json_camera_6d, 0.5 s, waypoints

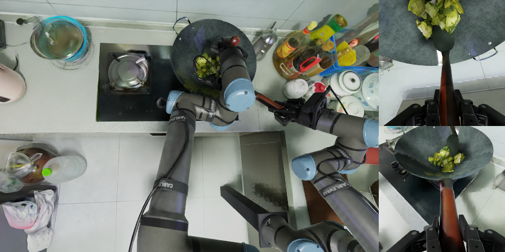R 362 -84 688, -55 -37 75, 71 -68 18, 37. L 135 -312 598, 1 -78 63, -97 -16 -19, 29. Camera 848, 10 -14 -98
{"right": {"position": [0.362, -0.084, 0.688], "rotation": [-0.448, -0.630, -0.635, 0.708, -0.683, 0.178], "gripper": 0.037}, "left": {"position": [0.135, -0.312, 0.598], "rotation": [-0.251, 0.609, 0.753, -0.968, -0.163, -0.191], "gripper": 0.029}}

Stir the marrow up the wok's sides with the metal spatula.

{"right": {"position": [0.363, -0.084, 0.688], "rotation": [-0.454, -0.634, -0.627, 0.708, -0.683, 0.178], "gripper": 0.000}, "left": {"position": [0.126, -0.202, 0.607], "rotation": [-0.222, 0.523, 0.823, -0.975, -0.139, -0.175], "gripper": 0.000}}
